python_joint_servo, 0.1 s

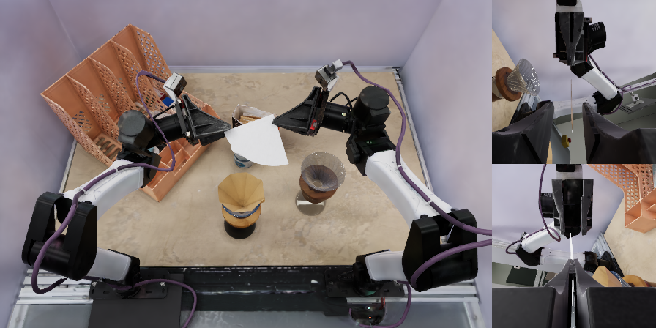R joints 12 77 53 27 -62 73, 294 -72 338, 28 96 2, 33 -8 -94, 0. L joints -17 81 44 55 56 -88, 284 49 324, 26 -95 15, -32 7 95, 34. Camera -165 6 966, 48 0 -88, 0 -100 0
right.servo_j([0.205, 1.343, 0.930, 0.478, -1.075, 1.279])
right.gripper.move(0.000)
left.servo_j([-0.301, 1.420, 0.766, 0.963, 0.981, -1.534])
left.gripper.move(0.034)

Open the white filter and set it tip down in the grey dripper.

right.servo_j([0.205, 1.343, 0.930, 0.478, -1.074, 1.279])
left.servo_j([-0.302, 1.430, 0.775, 0.964, 0.979, -1.532])
